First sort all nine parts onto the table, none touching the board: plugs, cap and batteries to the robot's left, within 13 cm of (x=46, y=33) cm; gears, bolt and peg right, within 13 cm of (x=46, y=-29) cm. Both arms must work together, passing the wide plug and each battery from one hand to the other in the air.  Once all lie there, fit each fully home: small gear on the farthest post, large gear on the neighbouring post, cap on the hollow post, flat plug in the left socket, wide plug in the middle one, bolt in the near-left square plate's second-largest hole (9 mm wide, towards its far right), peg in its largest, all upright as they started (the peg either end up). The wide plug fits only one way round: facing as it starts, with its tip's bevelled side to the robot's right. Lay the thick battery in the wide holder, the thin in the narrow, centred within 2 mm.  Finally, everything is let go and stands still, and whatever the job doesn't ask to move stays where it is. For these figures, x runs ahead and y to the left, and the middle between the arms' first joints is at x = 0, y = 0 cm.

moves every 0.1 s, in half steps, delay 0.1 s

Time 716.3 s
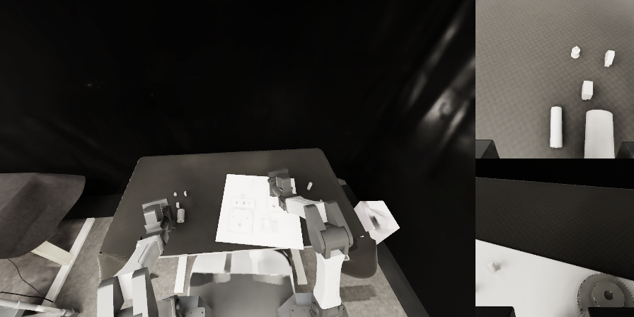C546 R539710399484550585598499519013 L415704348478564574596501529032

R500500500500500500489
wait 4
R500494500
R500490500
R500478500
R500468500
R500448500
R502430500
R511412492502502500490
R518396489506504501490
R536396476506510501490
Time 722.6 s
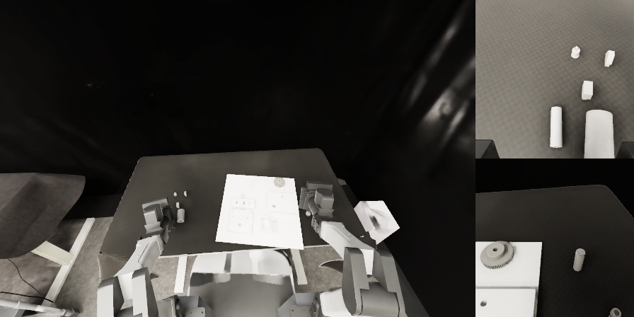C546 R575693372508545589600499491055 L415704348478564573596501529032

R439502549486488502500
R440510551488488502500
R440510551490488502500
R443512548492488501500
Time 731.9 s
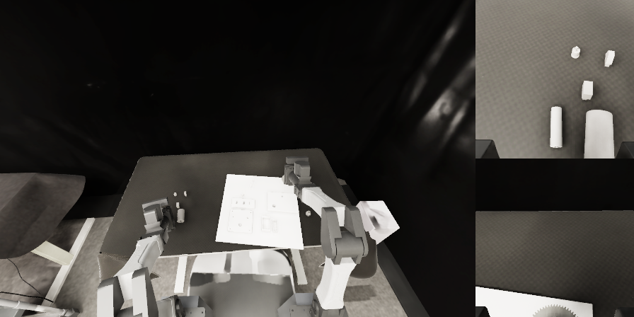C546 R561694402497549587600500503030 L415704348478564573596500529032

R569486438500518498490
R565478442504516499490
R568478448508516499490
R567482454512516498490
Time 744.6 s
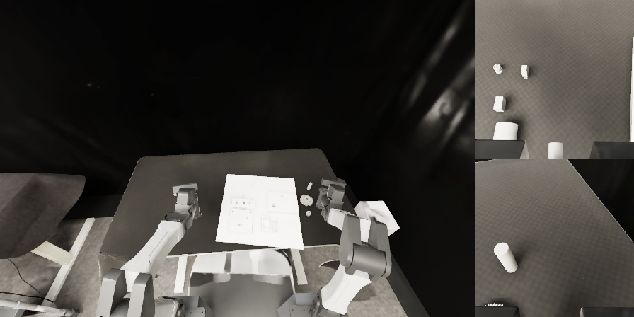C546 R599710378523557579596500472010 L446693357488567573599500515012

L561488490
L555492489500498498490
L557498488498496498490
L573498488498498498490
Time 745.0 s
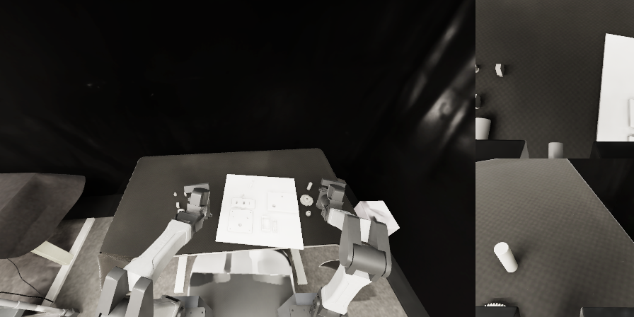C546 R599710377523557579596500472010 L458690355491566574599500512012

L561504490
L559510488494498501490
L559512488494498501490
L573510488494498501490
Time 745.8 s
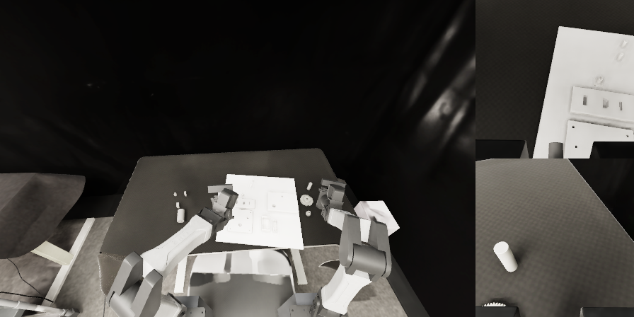C546 R599710377523557579596500472010 L482689352497568573600499505012

L561512490
L559514490496498501490
L559514490496498501490
L573514490496500501490
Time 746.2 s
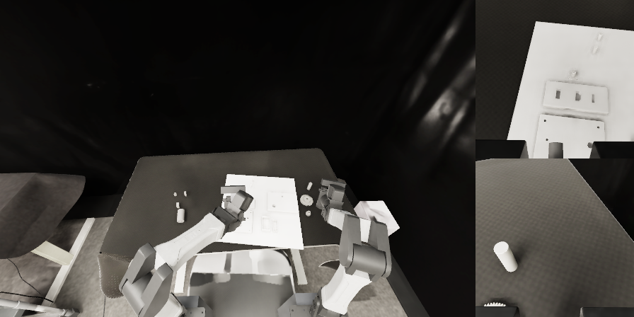C546 R599710377523557579596500472010 L494689351500569572600499501011

L561514488
L559516488496500503490
L559518490496500503490
L569520490
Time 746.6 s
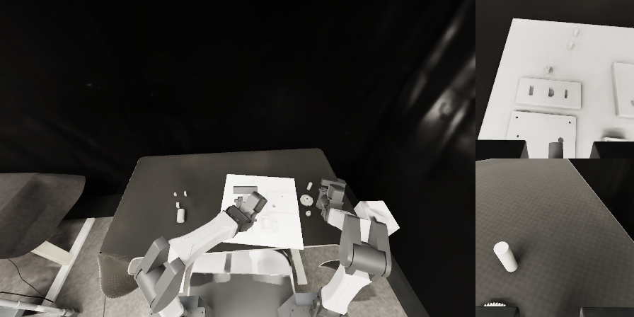C546 R599710377523557579596500472010 L505690350503570572600499498011

L580524482496502503490
L580528482494502503490
L565526487494502503490
L565530489496502503490
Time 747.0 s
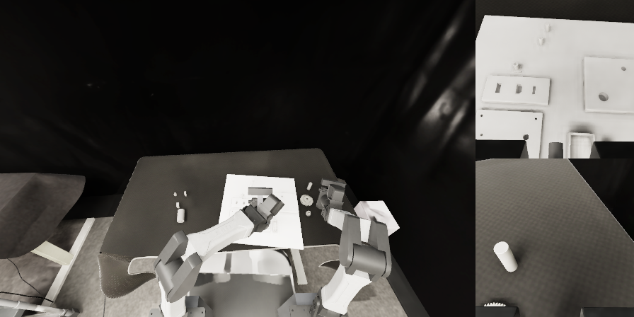C546 R599710377523557579596500472010 L519691348506571571600498494011

L567534487497502505490
L551530489
L549534488497500505490
L539534489497500505490
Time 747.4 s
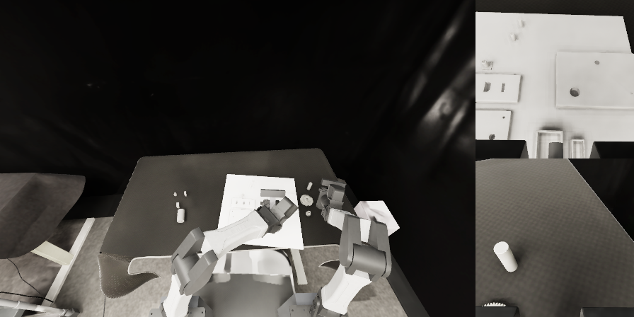C546 R599710377523557579596500472010 L530694347508571570600499490011

L532530495
L529536491
L525538490499500504490
L519532495
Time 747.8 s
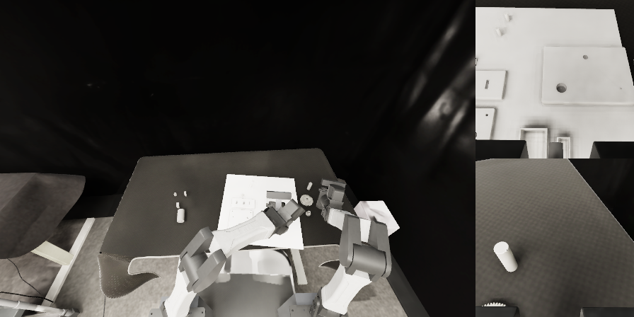C546 R599710377523557579596500472010 L535696346508572569599499489011

L513534496
L510534498
L510530500
L510532500
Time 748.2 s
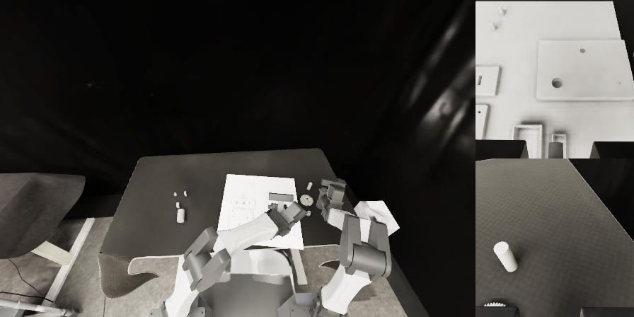C546 R599710377523557579596500472010 L536699345507573568599500489011

L510534500
L510534500
L510534500
L510538500
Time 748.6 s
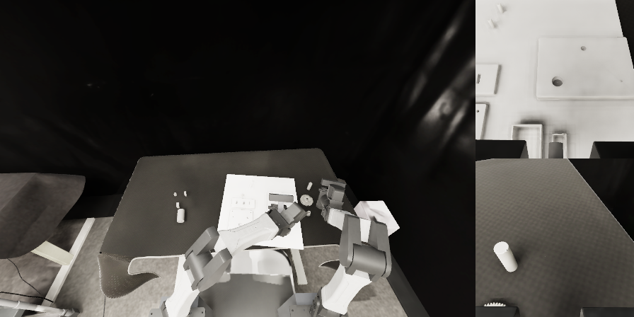C546 R599710377523557579596500472010 L536700345507573568599501489011

L508540499
L506540499
L506538497
L506534497
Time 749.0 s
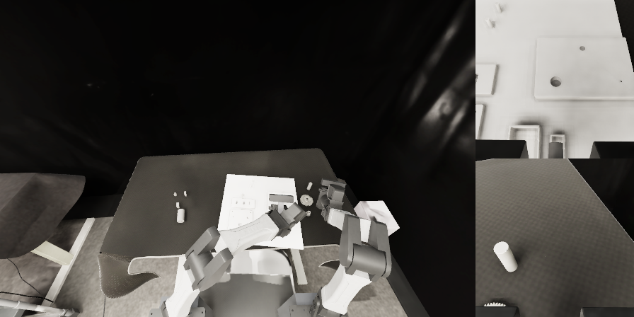C546 R599710377523557579596500472010 L537701346507573568599500489011

L506534497
L504534497
L504530497
L504516499
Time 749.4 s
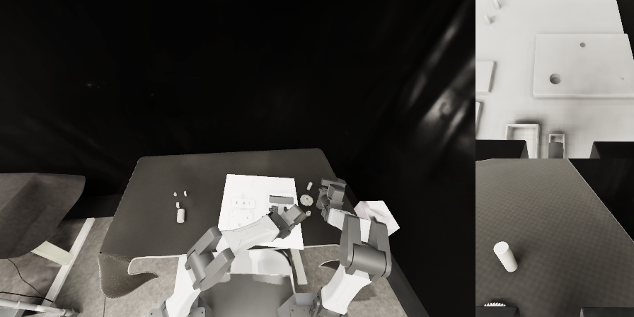C546 R599710377523557579596500472010 L537705345507573568599501489011

L505502503
L503494504
L500494502
L498496500
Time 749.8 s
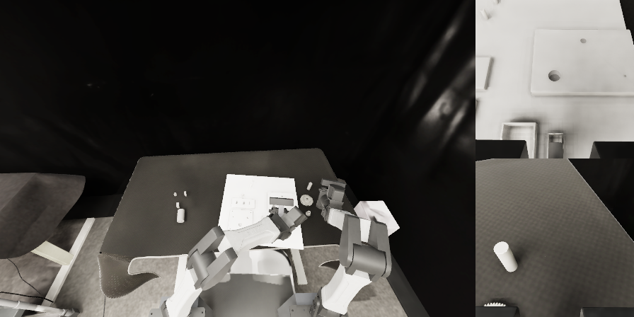C546 R599710377523557579596500472010 L538706345507572569599500490011

L498496498
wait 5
L498502498
L498506498
L498508500
L502506502
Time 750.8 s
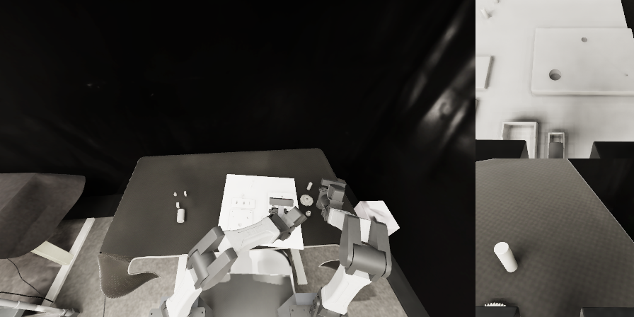C546 R599710377523557579596500472010 L537707345506573568599501490011

L505506503
L505506503
L505508505
L503510506
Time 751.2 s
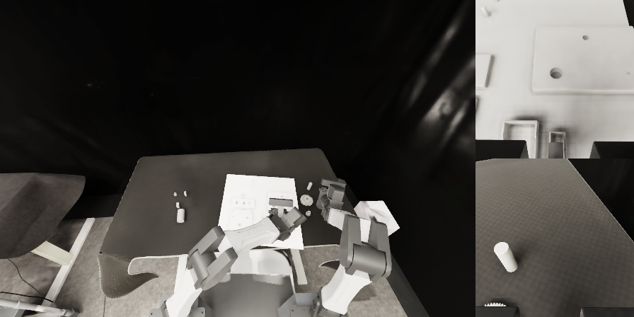C546 R599710377523557579596500472010 L537708345506573568599501490011

L505510507
L504512510
L504512511
L502514512
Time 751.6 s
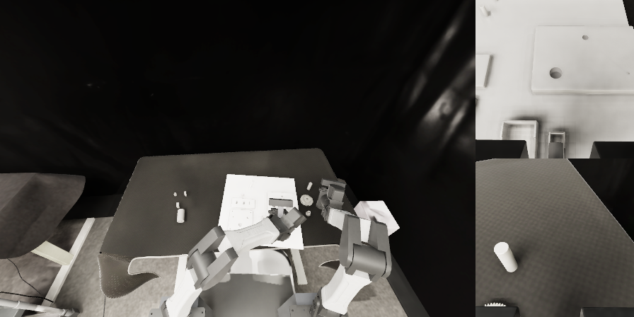C546 R599710377523557579596500472010 L537708345507572569599500490011

L500516512
L500516512
L500516512
L500516512
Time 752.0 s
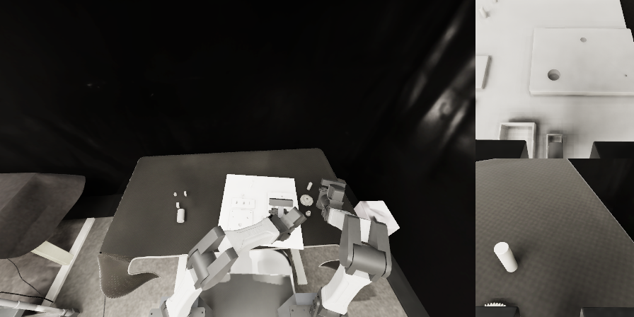C546 R599710377523557579596500472010 L538707345507572569599500490011

L500516512
L500516514
L500516514
L500514514
L500512514
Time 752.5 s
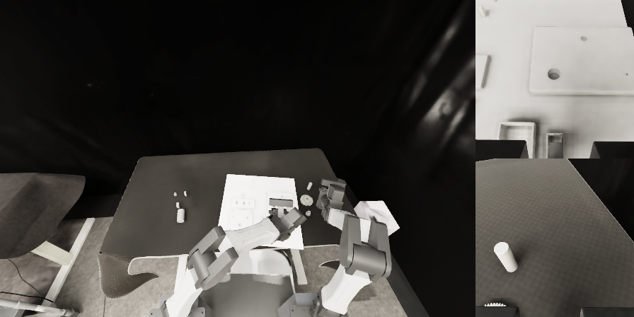C546 R599710377523557579596500472010 L538708345507572569599500490011

L500510514
L500508514
L502504510
L503502506
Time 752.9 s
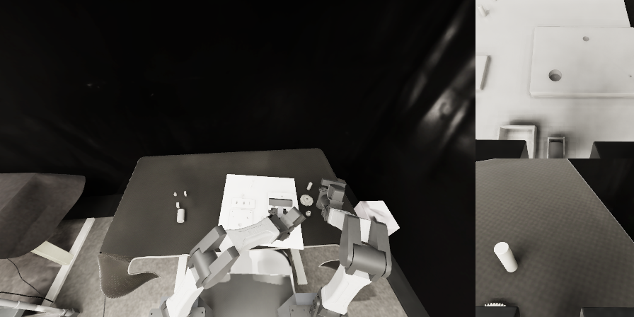C546 R599710377523557579596500472010 L538709347507572569599500490011

hold
hold
L502496498
L502496498
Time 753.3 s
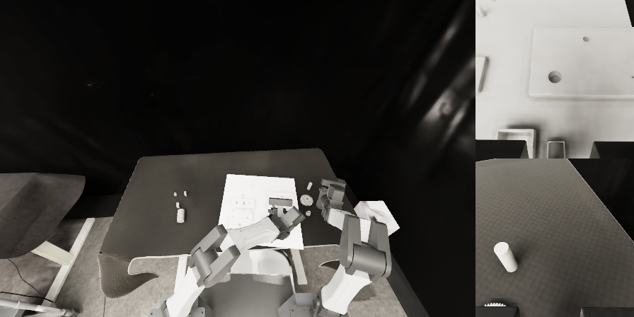C546 R599710377523557579596500472010 L538710347507572569599501490011

L502496498
L500496498
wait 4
L497500496502500500490
L495502497506498499490
L495504497508498499490
L495504497512498498490
L495502495514498500490
L495502497516498499490
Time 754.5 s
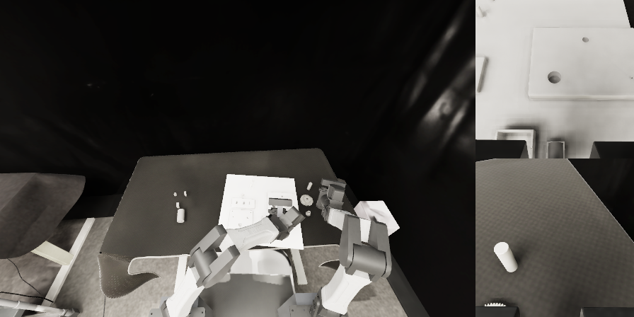C546 R599710377523557579596500472010 L538710347508571570599500489011

L494502499518498501490
L494502499518498501490
L494502499514498500490
L494502499512498500490
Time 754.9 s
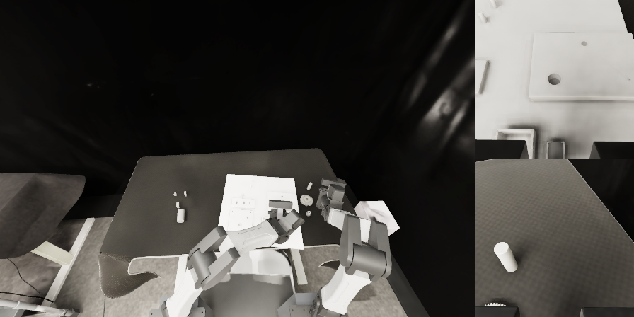C546 R599710377523557579596500472010 L538710347508567574599500489011

L494502499508498501490
L494502499508498501490
L494502499508498501490
L492502499506498501490
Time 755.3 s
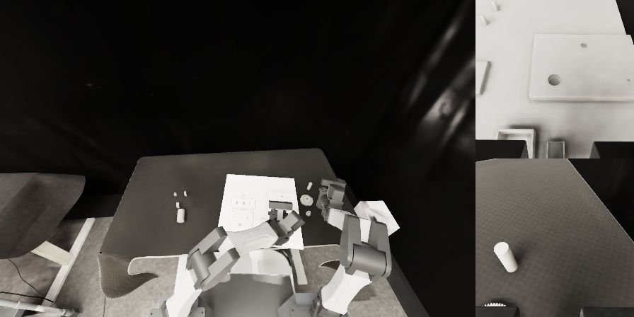C546 R599710377523557579596500472010 L538710347508565575599500489011

L494502499
L494502499
L495504497
L495502497
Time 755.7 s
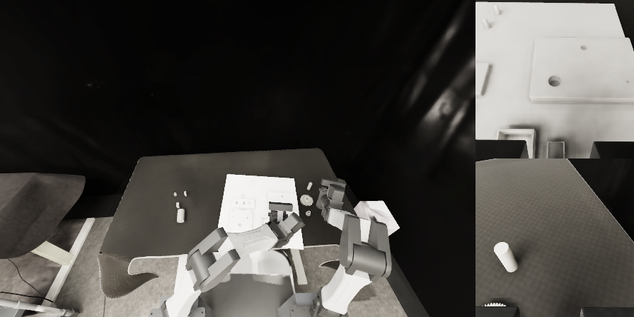C546 R599710377523557579596500472010 L538710347508563577599500490011

L495502497
L495502497
L497504496
L500496500498500502514
L503488504498500502512
R500496500 L503484504498500502511
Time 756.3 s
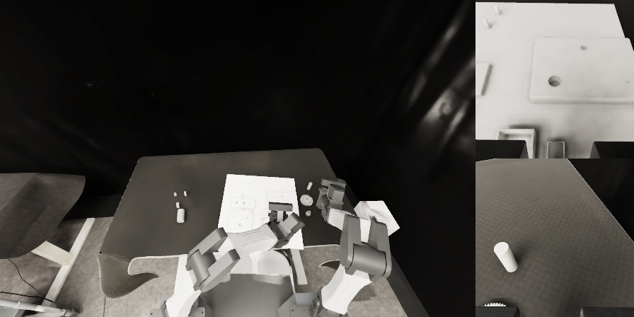C546 R599710377523557579596500472010 L537710347507563577600501490019

R500492500 L511478504
R500480500 L511476502
R500470500 L511472504
R500456500 L513460504
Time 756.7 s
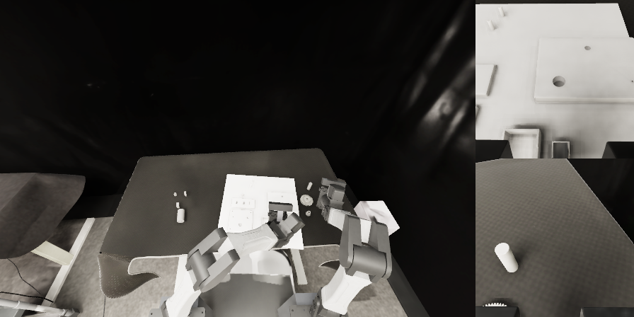C546 R599708377523557579596500472010 L536710347506563577600502490023

R498446500 L513446504
R485444494496496501492 L503432504
R474448490494494501492 L490420504499500494500
R448460482490488502491 L466412504499498492532
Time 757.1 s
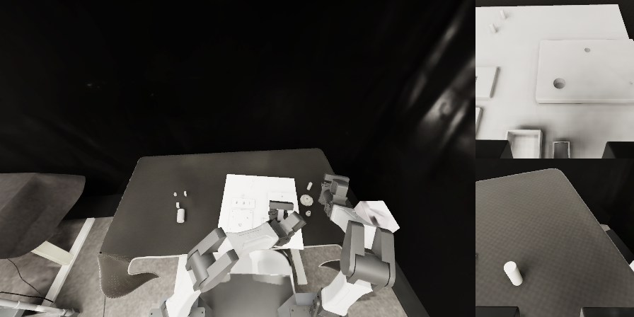C546 R599699378524555580596500472010 L536707347505564577599504490023

R425472478486480502491 L446408507501496492532
R437492478486484502491 L453428508501496492520
R433500477486482502492 L438454503
R429506476486480502492 L431474498496498499500
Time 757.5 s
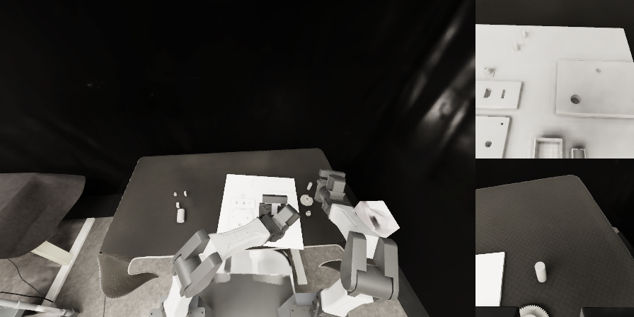C546 R590692377518556581598500478010 L529696348505562578600501493055

R414504474486476502491 L418480496
R404504474486472502492 L421470503497498494500
R404508472486472500492 L424462507501496492500
R403512468486472500492 L431460510502498489500
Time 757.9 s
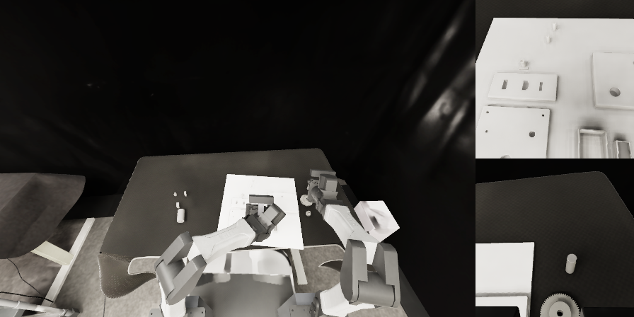C546 R578690374509559580599500489010 L513696346499565576600505497055

R428516472486478500491 L455466510504500489500
R430518471486478500492 L455470510504500489500
R428520470486478498492 L451472510504500487500
R411518468486474498492 L437474511504500489500
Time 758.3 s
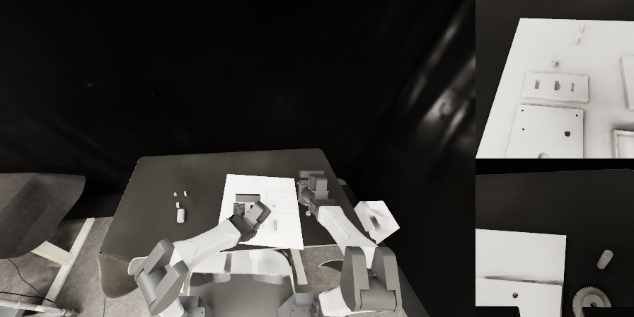C546 R566689372500562579600500500010 L501694346497566575600506500055

R426514472487478498492 L454470514506500489500
R433512473489480498491 L456470516506500489500
R431510475489480498491 L454472514506502487500
R416508474489476498491 L435476513506500489500
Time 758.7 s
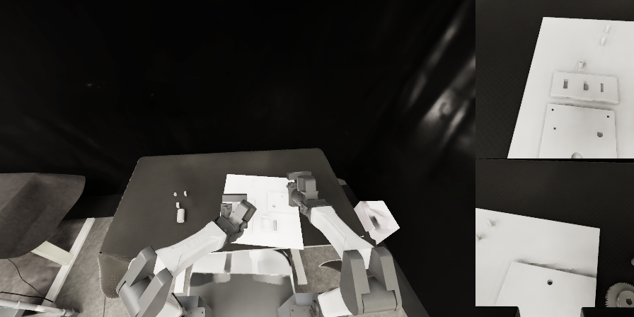C546 R554690369491565575599500512010 L489693346494566575600505503055

R432506479491480497491 L449476513506500489500
R436504482491482497492 L456476514506502489500
R434508481491482497491 L454478514507504491500
R419512479491478495492 L437480513507502491500
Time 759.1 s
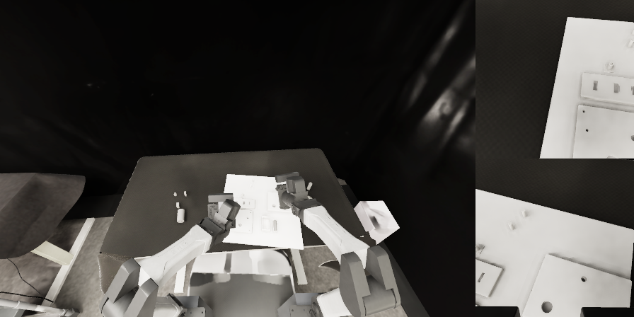C546 R542690366483567572597500523010 L477693346492566575600505506055

R432516481491482495492 L452478514507502491500
R438524482489484496492 L454478516509504490500
R442532483487486494492 L452482516509506490500
R432540481485482492492 L435486513507504493500
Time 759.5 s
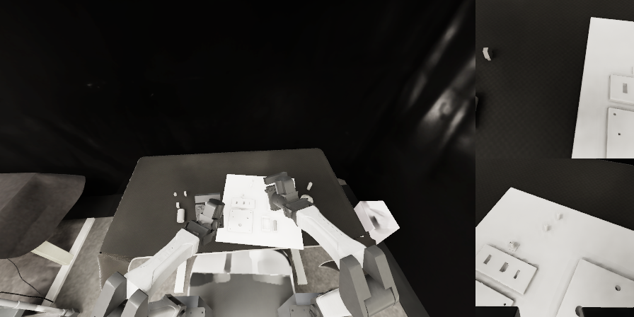C546 R530688363474567570594500534010 L465693346490566574599504510055

R445540485485486492492 L454482514507504493500
R449542484486488492492 L458482517509506492500
R447542485486488492492 L454486518509506492500
R438544482486484492492 L440492516509504494500
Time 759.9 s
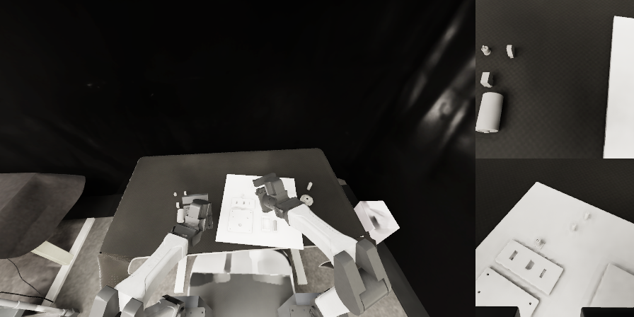C546 R519690361468569564590500544010 L452695345488567573599503513055

R438548482486486492491 L434496517509504494500
R447552485488488492491 L436500519511506496500
R461550486488490492492 L451496521511506496500
R468548491491494493492 L457498523511508496500
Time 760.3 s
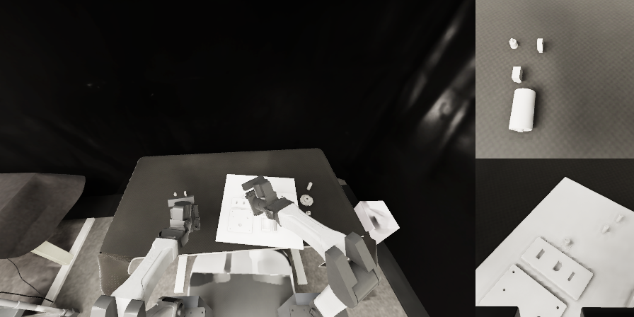C546 R510693358464572560586500551010 L440698344485568572598504517055

R473544496493494493491 L466496526513508496500
R475542498493496495491 L466498526513508496500
R480542501495496495492 L471502523511508496500
R484540503 L480502524510508496500
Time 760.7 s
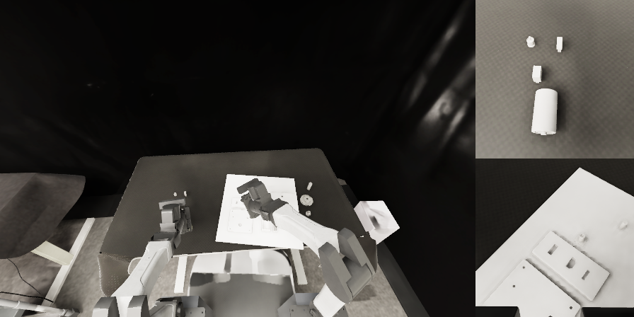C546 R507697356463574556584500554010 L432701344485567573598503518055

R487538506 L484500523510508496500
R489536506 L490498522508506497500
R489538508 L490496522508506497500
R491544506 L492496522508504499500
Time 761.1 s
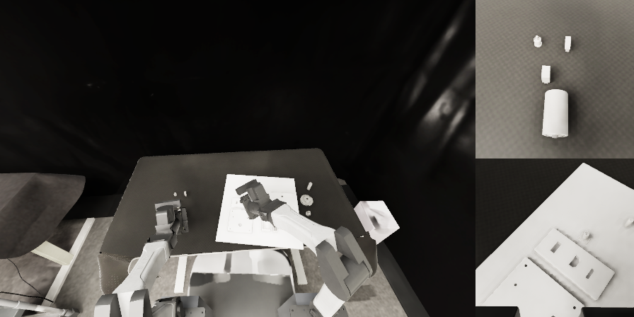C546 R506698356463575555584500555010 L428702345486566573598502517055

R491546506 L493496519508504499500
R494550501 L497496517506504497500
R496554499 L499494516506504497500
R497554496495500497492 L501492518506504497500
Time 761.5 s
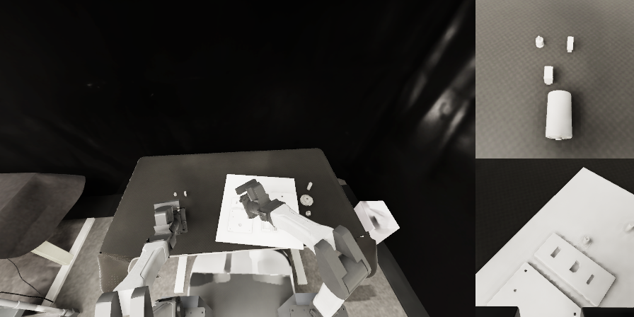C546 R505698358462573557584500555010 L427703345486566574598502517055

R497554496495500495492 L501490518506504497500
R499550494495500495492 L501492518506504497500
R499548494495500495492 L501490518506504497500
R499546494495500495491 L501490516506502497500
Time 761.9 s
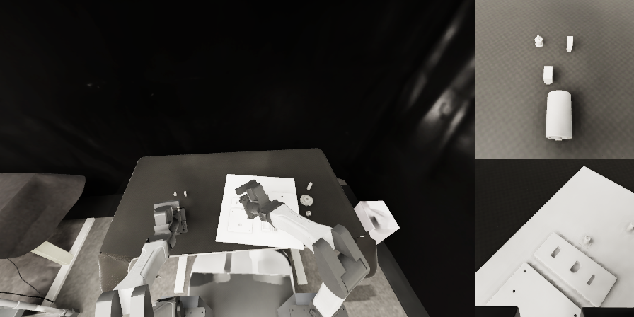C546 R505699358462573557584500555010 L427704345486566574599502517055

R499546494495500495492 L500486514506502499500
R501540494495500495492 L500486512
R501524496 L500488510
R500506502 L499490508
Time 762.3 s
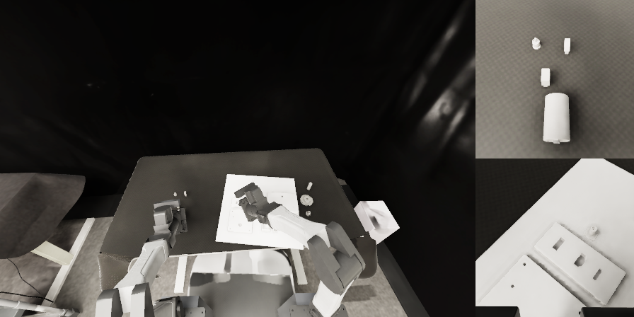C546 R505706356464576554583500555010 L427703346488565575599500515055

R499494506 L497492507
R499496504 L499494504
hold
hold
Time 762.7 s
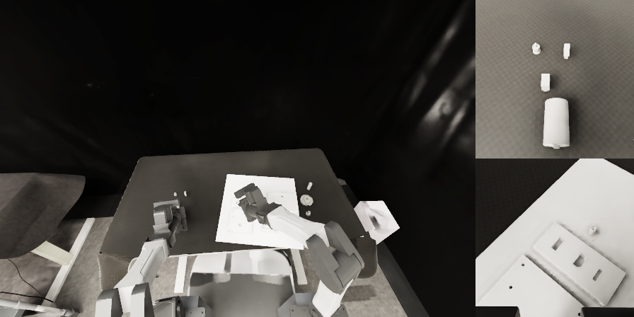C546 R505705357464575555583500555010 L427702347488564576599500515055

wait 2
R502502500 L499498506502500500500
R500504500 L498496513
R500506500 L498496523504500501500
R500506500 L497496529
R502508500 L496498537
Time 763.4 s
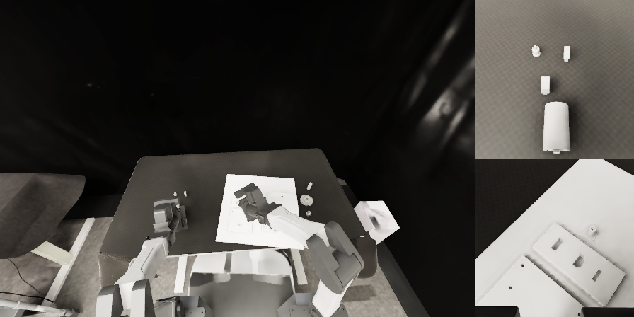C546 R505705357464575555584500555010 L427702350488564576599500515055

R502510498 L495500543
R500512500 L496502547
R500514500 L496504545
R498512502 L496508537504502501500
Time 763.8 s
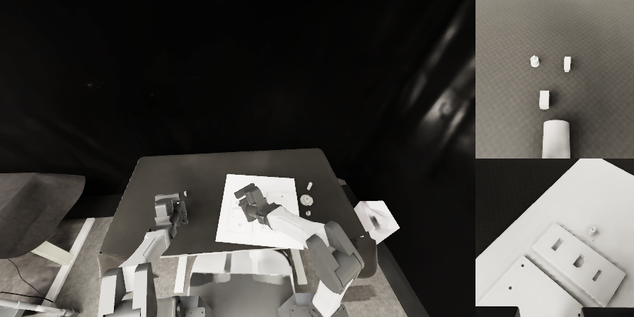C546 R505706357464575556584500555010 L426703356488564576599500515055

R498512502 L497510533
R498512502 L500514522
R498512502 L501516516
R498510502 L502518510
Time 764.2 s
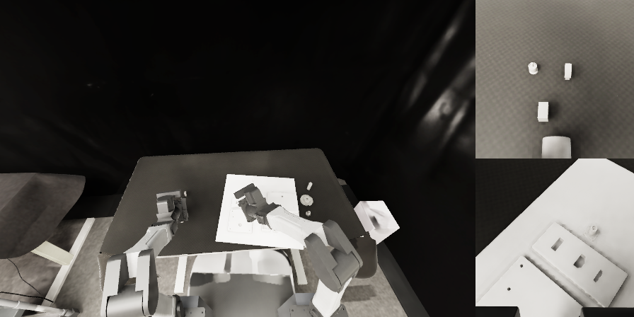C546 R505707358464575555584500555010 L425706360488563576599501515055

R498508502 L503520504500502500500
R498506502 L504524497
R498506502 L505526491496502499500
R498506502 L504526489
